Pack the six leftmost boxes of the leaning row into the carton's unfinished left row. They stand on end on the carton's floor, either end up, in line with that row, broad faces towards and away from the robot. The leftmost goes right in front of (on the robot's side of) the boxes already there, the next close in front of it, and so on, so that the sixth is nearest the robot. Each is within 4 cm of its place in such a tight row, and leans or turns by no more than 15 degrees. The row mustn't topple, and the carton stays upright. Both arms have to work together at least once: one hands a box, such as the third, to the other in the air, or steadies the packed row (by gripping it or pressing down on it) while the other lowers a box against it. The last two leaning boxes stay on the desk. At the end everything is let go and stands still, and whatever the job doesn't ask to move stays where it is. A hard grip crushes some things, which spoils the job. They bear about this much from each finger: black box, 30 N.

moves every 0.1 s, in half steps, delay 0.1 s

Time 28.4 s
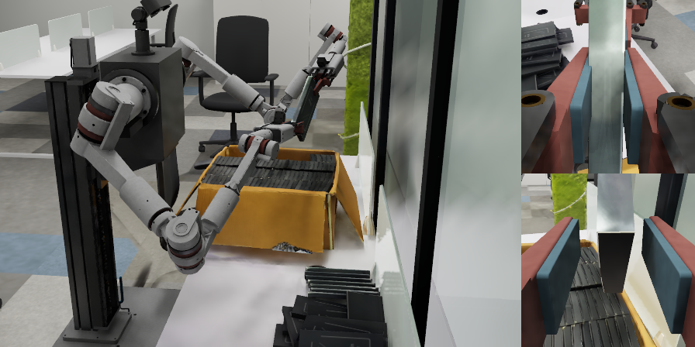C520 R526617682542511590591494458043e464649537 L539599713462536415410507542013e512633773

R491470493500500498535e501510512 L513468535
R498490498500500498516e495518514 L505490510
R498498500500500500506
hold
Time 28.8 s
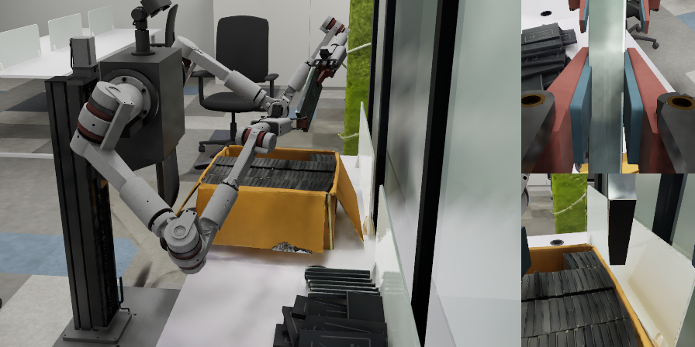C520 R525613681543510590590493458076e464649538 L541594718464536414409508541013e514629776

hold
hold
L503502508502500498500e501498510
L508512527510496495500e503496538
L515526553519488492500e503496574
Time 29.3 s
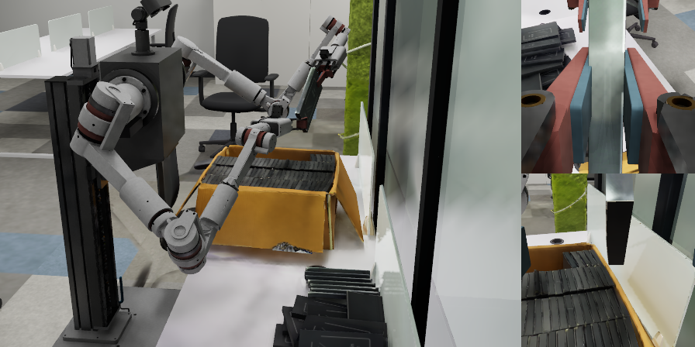C520 R525613681543511590590493458076e464649538 L542595719464537415409507541013e514629779

L519538581529484491500e498492609
L519546603535482491500e492482633
L517556619541478490500e480474652
L508562636547478492500e464464664
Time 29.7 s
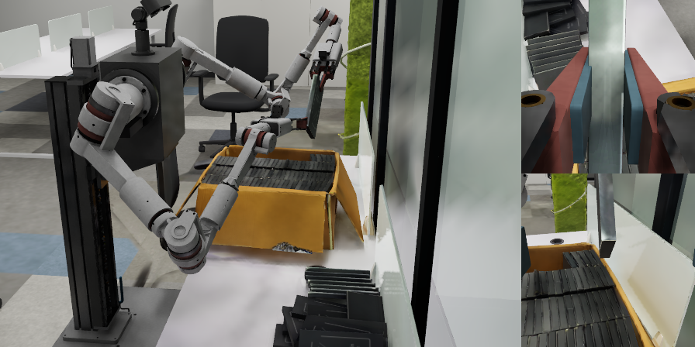C520 R525613681543511590590493458076e464649538 L545605740479561424405505530013e512625806

L497566647550478496500e451452665
L485564650550478498500e438444658
L473562649548480502500e429438645
L464554642543482506500e423434627
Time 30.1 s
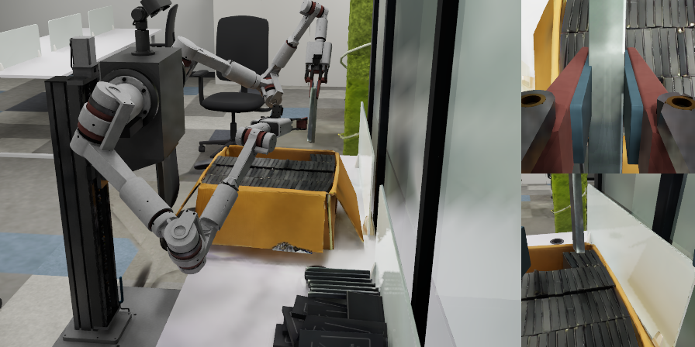C520 R525613681543511590590493458076e464649538 L543618770490585448401499517013e501615837

L459546628537484507500e425436605
L459538608531486507500e433446580
L465528579523490508500e449456557
L478516548514494505500e469472533
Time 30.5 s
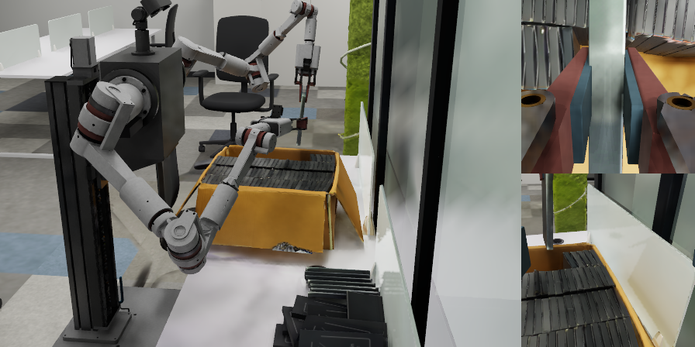C520 R525613681543511590590493458076e464649538 L535626792489594467401490506013e488605855

L492506519506498501500e487488511
L498500504
hold
hold
